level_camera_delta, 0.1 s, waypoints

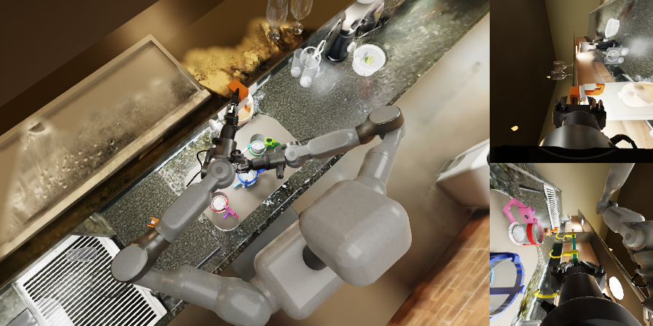R -93 1062 288, -98 -1 -21, 1 -100 1, 12. L -25 850 498, 22 0 98, -1 100 0, 67. Camera 1272, 0 96 29, 100 0 0

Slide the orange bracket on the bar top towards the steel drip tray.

R500500500499499500488 L500500500500500500447
